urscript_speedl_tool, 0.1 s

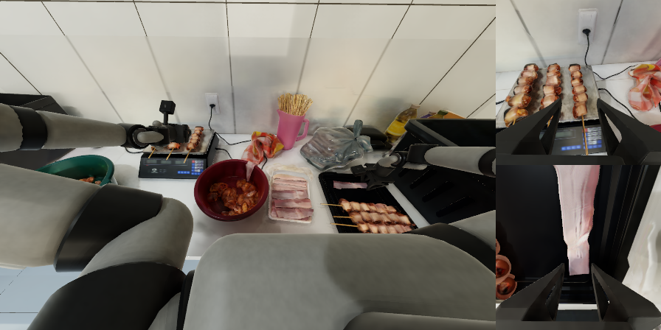R 556 522 390, -1 100 -1, 7 1 100, 44. L -274 323 515, 9 49 87, 99 2 -12, 57. Base. Camera 539, 0 71 70, 100 -1 0

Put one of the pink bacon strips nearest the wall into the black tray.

speedl(in_tool([-0.004, -0.003, 0.007, 0.00, 0.00, 0.00]), a=5) # right
rq_move(129) # right
speedl(in_tool([0.000, 0.000, 0.000, 0.00, 0.00, 0.00]), a=5) # left
rq_move(90) # left
set_base([0.000, 0.000, 0.00])
